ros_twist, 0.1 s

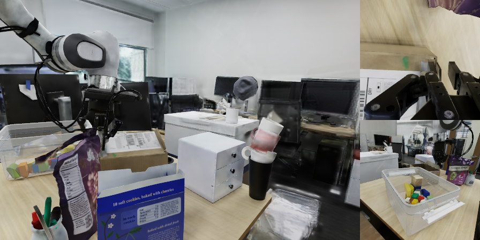R 519 -45 149, -19 -8 -98, -90 41 14, 23. Camera 174 -614 377, 78 58 -21, 60 -80 4

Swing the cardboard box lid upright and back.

twist: {linear: {x: 0.071, y: 0.003, z: 0.119}, angular: {x: -0.54, y: -0.05, z: 0.12}}
gripper: {position: 0.010}
